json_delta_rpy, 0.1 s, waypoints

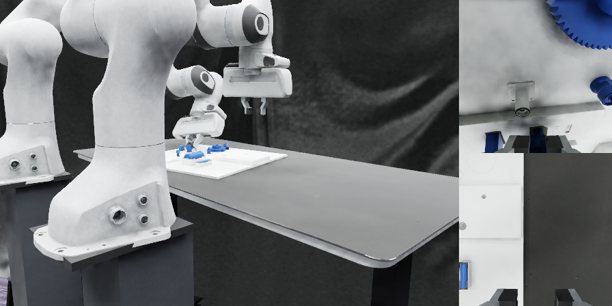R 450 -121 169, 0 0 -100, 17 -99 0, 27. L 481 192 36, -58 -22 -78, 18 -97 14, 11. Camera -312 -802 235, 69 70 -18, 72 -70 0

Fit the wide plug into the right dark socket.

{"right": {"position": {"x": 0.0, "y": -0.4, "z": -0.1}, "rotation": {"roll": 0.0, "pitch": -0.1, "yaw": -0.1}, "grip": 0.36}, "left": {"position": {"x": -1.7, "y": -1.6, "z": -2.6}, "rotation": {"roll": 2.0, "pitch": -0.2, "yaw": -0.5}, "grip": 0.00}}
